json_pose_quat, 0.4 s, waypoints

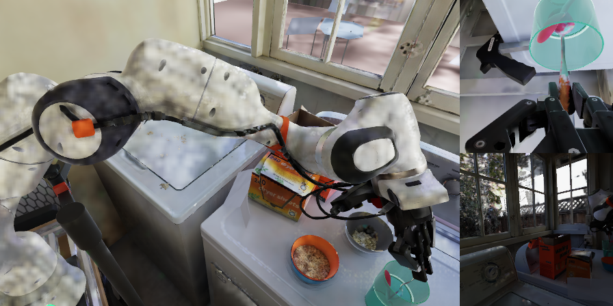R 656 -488 196, -3 -61 -79, 100 4 -7, 18. Camera 235 -459 685, 41 62 -67, 83 -56 0
{"arm": {"position": [0.656, -0.488, 0.196], "rotation": [0.210, 0.647, 0.691, -0.244], "gripper": 0.018}}

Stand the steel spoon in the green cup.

{"arm": {"position": [0.659, -0.490, 0.155], "rotation": [0.221, 0.653, 0.683, -0.242], "gripper": 0.000}}
